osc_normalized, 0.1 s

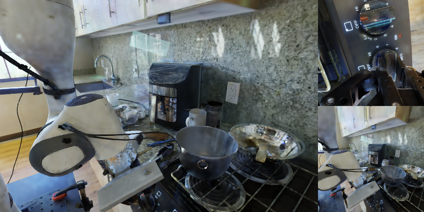R 339 -133 23, 31 -11 -94, -90 28 -33, 21. Camera 169 -435 443, 56 75 -34, 80 -60 -1

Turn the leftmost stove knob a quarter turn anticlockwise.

[0.003, 0.001, 0.000, -0.017, 0.006, 0.053, 0.99]
